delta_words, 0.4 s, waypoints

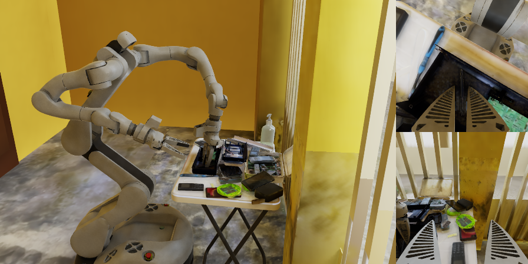R -56 647 1526, 92 38 -8, -9 1 -100, 119. L 41 818 1767, -16 99 -6, -36 0 93, 24. Camera 843, 0 34 94, 100 0 0

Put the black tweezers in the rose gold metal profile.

L down 6 away 1 tipaway 0 close 1
